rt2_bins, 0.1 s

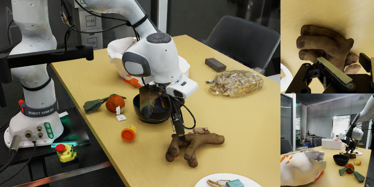R 403 -350 63, 24 -7 -97, 37 93 2, 73. Camera -56 -1102 695, 34 81 -49, 92 -38 0

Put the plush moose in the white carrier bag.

0 130 127 125 128 128 128 41
